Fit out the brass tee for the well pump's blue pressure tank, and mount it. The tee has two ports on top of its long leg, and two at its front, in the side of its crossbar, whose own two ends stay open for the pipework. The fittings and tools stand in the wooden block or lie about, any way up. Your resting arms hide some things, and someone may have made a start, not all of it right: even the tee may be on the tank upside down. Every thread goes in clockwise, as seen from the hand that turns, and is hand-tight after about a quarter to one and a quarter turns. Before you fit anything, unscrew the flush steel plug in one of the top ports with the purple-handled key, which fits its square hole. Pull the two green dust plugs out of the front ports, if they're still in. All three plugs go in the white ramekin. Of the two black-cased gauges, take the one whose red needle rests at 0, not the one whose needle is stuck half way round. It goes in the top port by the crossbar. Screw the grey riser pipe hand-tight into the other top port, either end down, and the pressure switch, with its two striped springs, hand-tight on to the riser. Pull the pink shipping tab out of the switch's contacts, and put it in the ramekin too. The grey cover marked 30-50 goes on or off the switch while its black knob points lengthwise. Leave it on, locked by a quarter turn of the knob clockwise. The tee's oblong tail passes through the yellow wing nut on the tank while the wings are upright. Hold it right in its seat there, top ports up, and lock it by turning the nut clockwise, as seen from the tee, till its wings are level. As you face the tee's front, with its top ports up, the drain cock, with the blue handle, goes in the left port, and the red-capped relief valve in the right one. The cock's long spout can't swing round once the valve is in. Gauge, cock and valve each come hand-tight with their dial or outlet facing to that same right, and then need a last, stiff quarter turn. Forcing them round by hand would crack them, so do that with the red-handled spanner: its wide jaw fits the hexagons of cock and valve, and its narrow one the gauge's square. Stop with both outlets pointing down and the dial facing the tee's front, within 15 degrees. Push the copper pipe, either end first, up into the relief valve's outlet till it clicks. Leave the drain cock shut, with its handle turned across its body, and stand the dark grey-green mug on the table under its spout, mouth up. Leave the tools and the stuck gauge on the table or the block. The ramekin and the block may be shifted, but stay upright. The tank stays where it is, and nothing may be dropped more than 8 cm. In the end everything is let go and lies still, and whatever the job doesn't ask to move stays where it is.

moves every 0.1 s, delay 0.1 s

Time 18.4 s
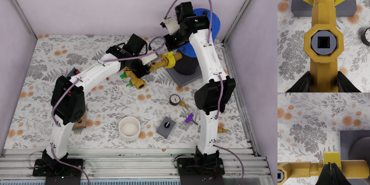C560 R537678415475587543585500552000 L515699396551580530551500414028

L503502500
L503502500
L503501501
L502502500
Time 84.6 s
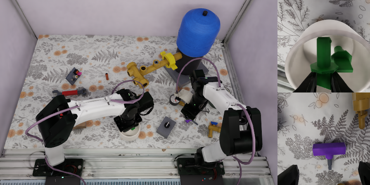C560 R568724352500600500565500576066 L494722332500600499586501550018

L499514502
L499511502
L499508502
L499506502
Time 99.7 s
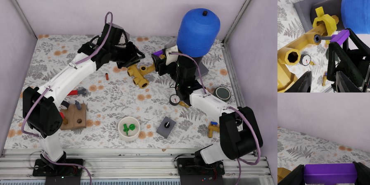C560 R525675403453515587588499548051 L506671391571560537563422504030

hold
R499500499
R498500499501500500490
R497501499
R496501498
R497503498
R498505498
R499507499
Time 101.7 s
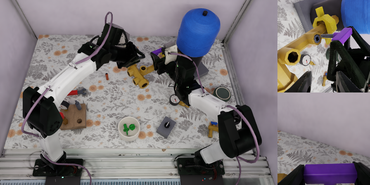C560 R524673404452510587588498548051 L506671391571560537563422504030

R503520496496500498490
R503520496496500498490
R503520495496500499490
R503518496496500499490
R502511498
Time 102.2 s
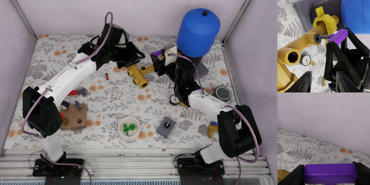C560 R524677403452512587588498548051 L506671391571560537563422504030

R501503500
R501503500
R500503500
R501503500
R500503500
R500503500
R500503499
R500502500
R500502500
R500502500
R500502500
R501502500
R501502500
R501503500
R501505500
R501506500
R501508500
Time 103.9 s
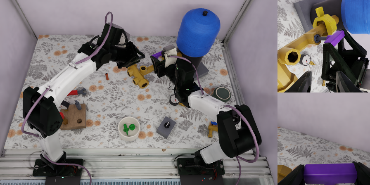C560 R525678402452513587588498548051 L506671391571560537563422504030

R501509500
R501510499
R501510500
R501510500
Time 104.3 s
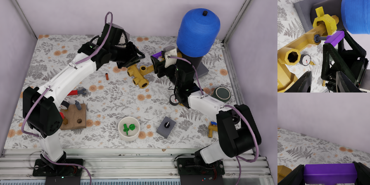C560 R525678402452511587588498548051 L506671391571560537563422504030

R501510500497501499490
R501510500497501499490
R501510500497501499490
R501510500497500499490
R500509500497500499490
R500509500497500499490
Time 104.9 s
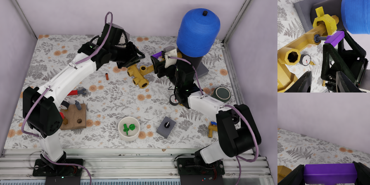C560 R525678402452511587588498548051 L506671391571560537563422504030

R500509500497500499490
R500509499497500499490
R500509499497500499490
R500509499497500499490
R500509499497500499490
R500509499497500499490
R500509499497500499490
R500509499497500499490
R500509499497500499490
R499508499496500498490
R499507499496501498490
R499505499497501499490
R501503500497502499490
R501501500498503499490
R501501499498503499490
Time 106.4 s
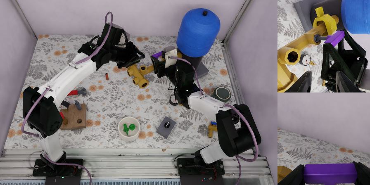C560 R525678402452510587588498548051 L506671391571560537563422504030

R501502499498503499490
R501502499498502498490
R502503499
R502504499498500498490
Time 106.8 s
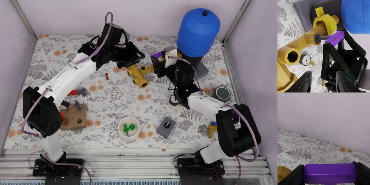C560 R525678402453510588588499547051 L506671391571560537563422504030

R502505499
R502506499498498498490
R501507498498497498490
R501508498498497498490
R502509499497498498490
R502504499
R502504499
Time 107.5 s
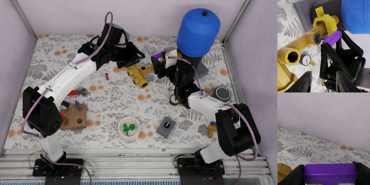C560 R525679402452512587587499549051 L506671391571560537563422504030

R501504499
R501504499
R501504499
R501504499
R501503499
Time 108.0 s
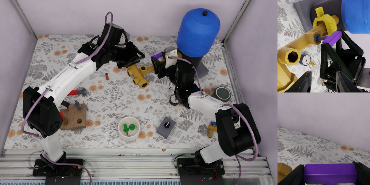C560 R525679402451512587587499549051 L506671391571560537563422504030

R501502499
R501502499
R501502499
R501502499
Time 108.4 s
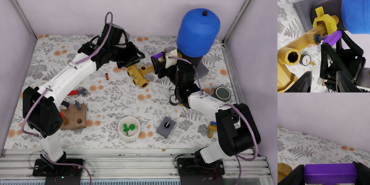C560 R525679402451512586587499550051 L506671391571560537563422504030

R501502499
R501502499
R501502499
R501502499
R501502499
R501502499
R495504496500496500490
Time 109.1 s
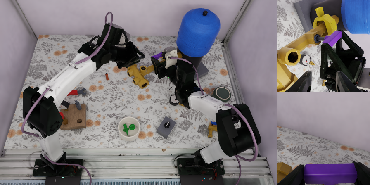C560 R525679402451512586587498550051 L506671391571560537563422504030

R490504494500493500490
R489505494500492500490
R491505495499489500490
R493505496499485500490
R493505495499482500490
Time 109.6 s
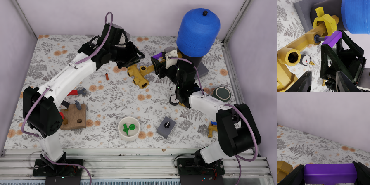C560 R525679402448512584585497553051 L506671391571560537563422504030

R492505495498481500490
R492505495498481500490
R492505495498481500490
R493505495498481500490
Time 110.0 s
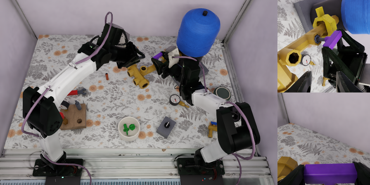C560 R525679402437512576577497564051 L506671391571560537563422504030

R493505495497481500490
R493506493497480500490
R492506492497479500490
R494505494497482501490
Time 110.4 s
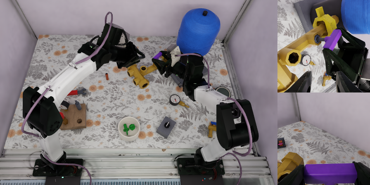C560 R524679402427512567567497574051 L506671391571560537563422504030

R496504497497486501490
R498504499498489501490
R499503501498491501490
R499503501498493501490
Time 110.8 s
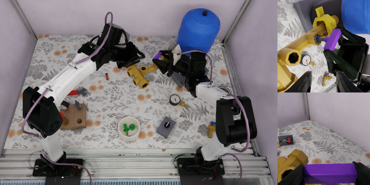C560 R524679402420513559559497581051 L506671391571560537563422504030

R499503501498495501490
R500503501498496501490
R499503501498497501490
R499503501498497501490
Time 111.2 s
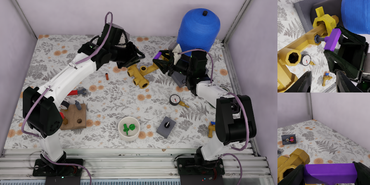C560 R524679402418513556556497583051 L506671391571560537563422504030

R499503501
R499503501
R499503501
R500503501
R500503501
R500503501
R499503501
R499503501
R499502500499499500490 L489499496500499500500
R498501499500499500490 L478498493501498500500
R498501499 L466498487500496500500
R498501499 L455488484502494499500
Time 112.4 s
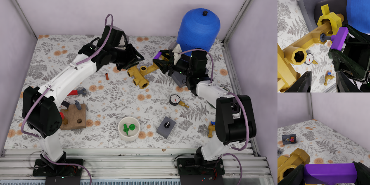C560 R524679402418513556556497583051 L504676390570562535564424508030

R498501499 L458476485505495497500
R498501499 L458473484507495496500
R498501499 L459479483506495497500
R498501499 L464488484504496498500
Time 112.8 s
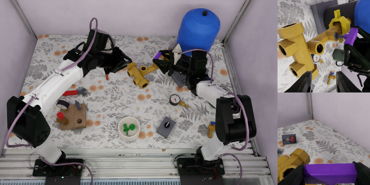C560 R524679402418513556556497583051 L491674386567562541563424512030

R498501499 L466489485503497499500
R498501499 L468488485504498498500
R498501499500499500517 L477491487503499499500
R498501499500499500517 L485492489
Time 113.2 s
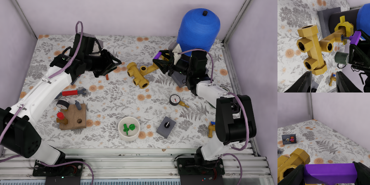C560 R524679402418513556556497583051 L481673383565561546562423515030

R498501499500499500516 L495491492502502499500
R497486503507499501500 L498493493502503499500
R497469507514499502500 L498494493501503499500
R497466507516499502500 L498494493
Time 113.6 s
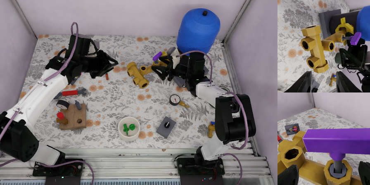C560 R525689399418523553556508582067 L479672382564561547562423515030

R497466507515499502500 L498494494
R502467504514499502500 L498495495
R508470499512499502500 L499497496
R517475496509502502500
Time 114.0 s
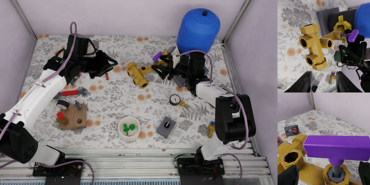C560 R525687400418521554556505583067 L479670380566559546561422513030

R524479493506505501500
R523484492501510500500 L500503501
R519493490495514499500 L500502501
R512497492491520498500 L500502501
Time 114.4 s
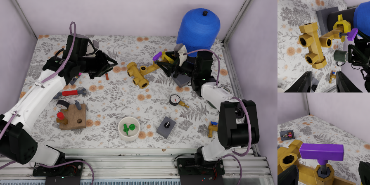C560 R531680400422518559561501579067 L479670380566559546561422512030

R510498495489525498500 L500502501
R504498496487527498500 L500502501
R502499496487528498500 L500502501
R504500498486530498460
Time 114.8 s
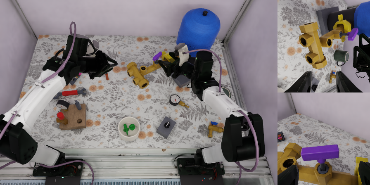C560 R533677397435525571574504567067 L479670380566559546561422513030

R506496500487532498460
R506488501490532498473
R507482502492533498500
R508482501493533499500
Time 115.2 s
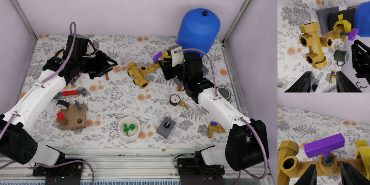C560 R530679395453540579588508547028 L479670380566560546561422513030

R509484499492533499500
R509488498492533499500
R509493498491533498500
R508499498490533497500
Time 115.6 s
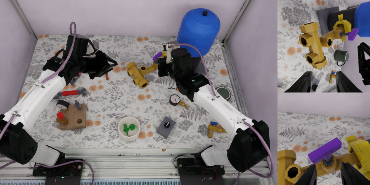C560 R529674393475547584597508524028 L479670380566560546561422513030

R508503497489533497500
R508502495490533496500
R508501493491533496500
R509502491491532495500
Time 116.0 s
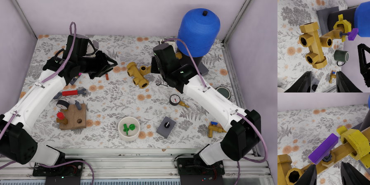C560 R528674392498558581600505499028 L479670380566560546561422513030

R510503490491532494500
R510503489491532494500
R509502489491532493500
R505501492493529494500
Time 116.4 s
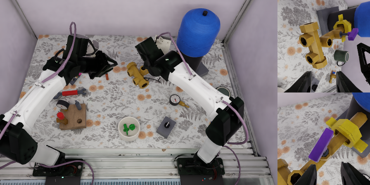C560 R526673391519567572597500474028 L479670380566560546561422513030

R503500494495527494500
R506501494498520494500
R506500495500515494500
R506499496502510495500
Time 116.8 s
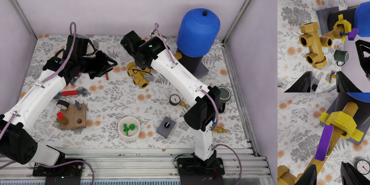C560 R523674391534572561589496455028 L479670380566560546561422513030

R502494501505508497500
R498495505506507497500
R496497506505506497500
R494498507505505497500
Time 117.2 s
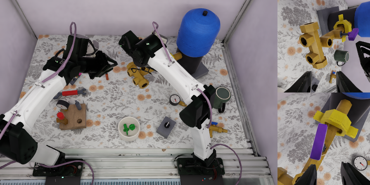C560 R524674391538572558586496450028 L479671380566560545562422513030

R497498505505504497500
R500498502505503496500
R501496501505503496500
R501496501505503496500
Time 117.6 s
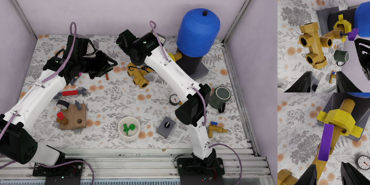C560 R522674392538572558585497448028 L479671380566560546561422513030

R501496501505502496500
R501496502505502496500
R500498502504502497500
R501499502503501497500
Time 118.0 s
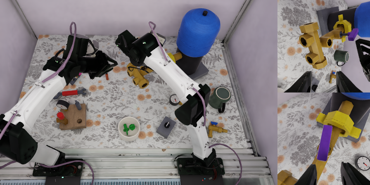C560 R522673392540570559585497447028 L479671380566560546561422513030

R501500502
hold
hold
hold
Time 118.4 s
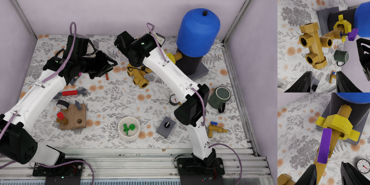C560 R522673393542568561584496446028 L479671380566560546561422513030

hold
hold
hold
hold
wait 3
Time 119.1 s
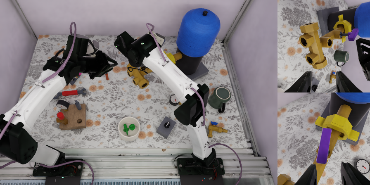C560 R522673393542568560584496446028 L479671380566560546561422513030

hold
hold
R493497508501492503540
R486495516502484505540
R488493515502477505527
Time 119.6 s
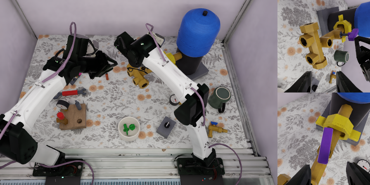C560 R522675393541568561585494448053 L479671380566560546561422513030

R493486511502473506500
R499481507502471506500
R501479508502470506500
R498483508502469505500
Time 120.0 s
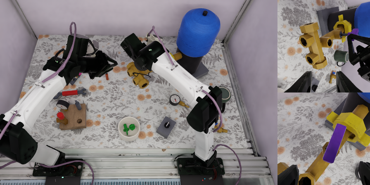C560 R522676394527570566595493469067 L479671380566560546561422513030

R496488508501468504500
R494492507500467504500
R494490506501466504500
R494489505501466504500
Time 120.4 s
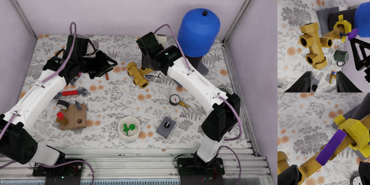C560 R524676394508572569600493495067 L479671380566560546561422513030

R493487503502465505500
R492486503502465505500
R493487502502465505500
R493488501502465505500
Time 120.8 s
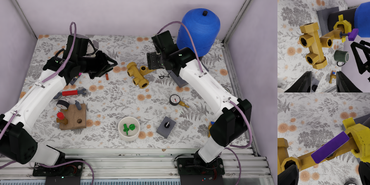C560 R527676395489574566597494522067 L479671380566560546561422513030

R493488500502465505500
R494488499502465505500
R494487498502465506500
R495486499502468506500
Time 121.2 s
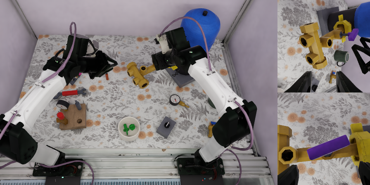C560 R529677396472576559588496547067 L479671380566560546561422513030

R495485499502472506500
R493484501502477506500
R492483504503482506500
R493485506503486506500
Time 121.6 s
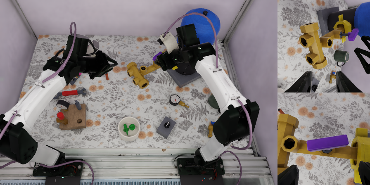C560 R530676395460576551577497564067 L479671380566560546561422513030

R496486508503489506500
R496486508503491506500
R496486507503493506500
R494486505502494505500
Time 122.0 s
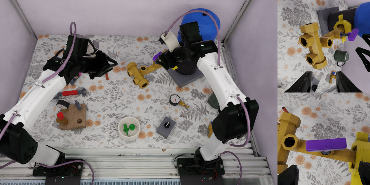C560 R531675397456575549572498569067 L479671380566560546561422513030

R493486504502495505500
R493486505502496505500
R494487505502496505500
R495489504502497505500
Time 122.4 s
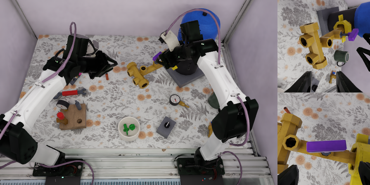C560 R531674397454575548571498571067 L479671380566560546561422513030

R496493502501498504500
R497497500
R498498500
hold
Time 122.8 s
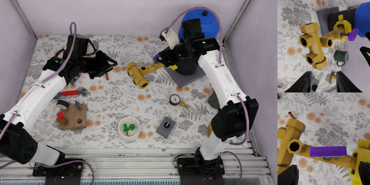C560 R530672397450573547569500572067 L479671380566560546561422513030

hold
R500499502
hold
R500499502
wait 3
R498500503503500500500
R496501503505499501500
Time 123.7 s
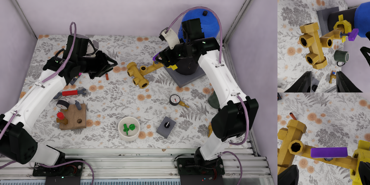C560 R529672398449572547569500573067 L479671380566560546561422513030

R496505502504499501500
R497511498
R497514496
R495512497
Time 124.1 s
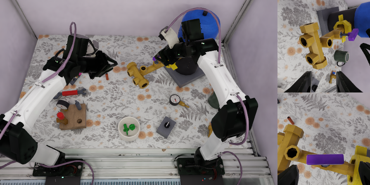C560 R529673400449570550569498573067 L479671380566560546561422513030

R493511498
R492513499
R492515497
R493518497
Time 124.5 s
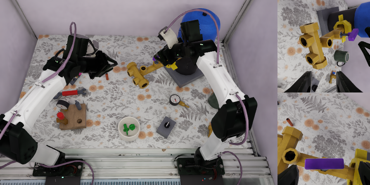C560 R527673401448568552568497573067 L479671380566560546561422513030

R493519498497500499500
R493522499496500499500
R494522498496500498500
R495522497495500498500
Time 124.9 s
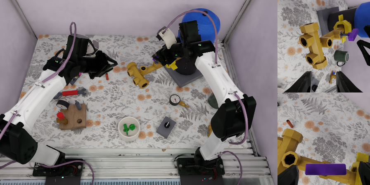C560 R526674402447567552568496574067 L479671380566560546561422513030

R495522496495500498500
R496520495495501498500
R496518495495501498500
R497517494496501498500
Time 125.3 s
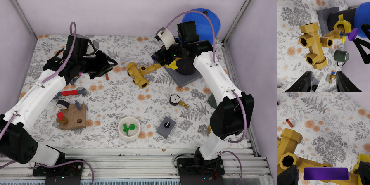C560 R525676403447568551567497574067 L479671380566560546561422513030

R498516494496501499500
R498516494496501499500
R499516494496501499500
R499513494496501499500
